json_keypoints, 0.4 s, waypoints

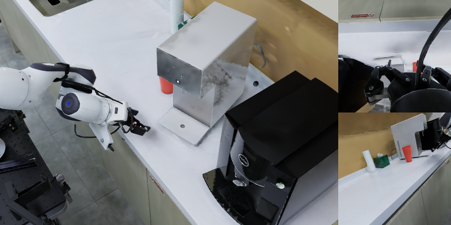R 524 -314 60, 71 -4 -70, 5 100 -1, 84. Camera 79 -1126 1193, 37 53 -76, 82 -57 0
{"arm": {"points": [439.2, -309.8, 144.2, 522.0, -366.1, 60.2, 526.9, -262.7, 59.5]}}

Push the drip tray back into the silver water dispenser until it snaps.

{"arm": {"points": [463.2, -400.2, 123.4, 551.9, -452.2, 42.6, 552.3, -348.4, 42.9]}}
